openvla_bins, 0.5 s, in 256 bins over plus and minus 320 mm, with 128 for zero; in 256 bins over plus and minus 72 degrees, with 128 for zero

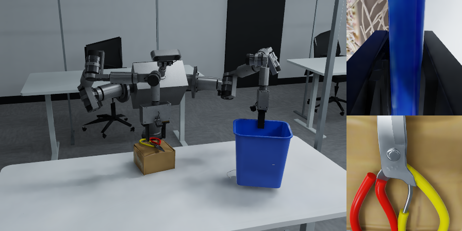R -84 100 1751, -1 94 34, -90 14 -40, 71. L 400 45 1673, -3 99 14, 16 -13 98, 11. Base. Camera 870, 0 -94 -34

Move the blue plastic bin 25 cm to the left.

128 127 128 128 128 128 254 174 123 141 128 109 121 0 128 128 128
